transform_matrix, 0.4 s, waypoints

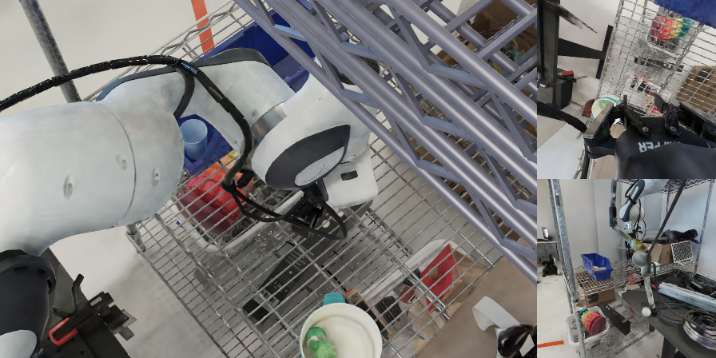R 678 24 159, -10 -4 -99, 91 41 -11, 64. Camera 357 -274 1140, 28 35 -89, 79 -61 0
matrix: -0.411 0.906 -0.100 0.678 0.912 0.409 -0.039 0.024 0.006 -0.107 -0.994 0.159; gripper: 0.064

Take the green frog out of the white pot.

matrix: 0.093 0.966 -0.242 0.635 0.995 -0.083 0.052 -0.082 0.031 -0.246 -0.969 0.124; gripper: 0.063
